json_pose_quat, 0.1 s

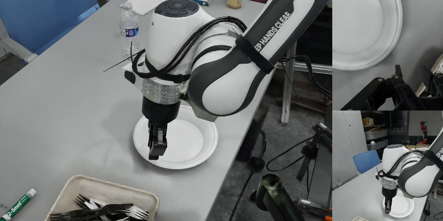R 550 171 114, 10 9 -99, -50 86 3, 35. Camera 309 618 732, 30 -65 -70, -91 -42 0
{"arm": {"position": [0.550, 0.171, 0.114], "rotation": [0.062, -0.259, 0.963, 0.031], "gripper": 0.035}}

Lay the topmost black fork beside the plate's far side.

{"arm": {"position": [0.576, 0.250, 0.107], "rotation": [0.085, -0.361, 0.928, 0.036], "gripper": 0.036}}
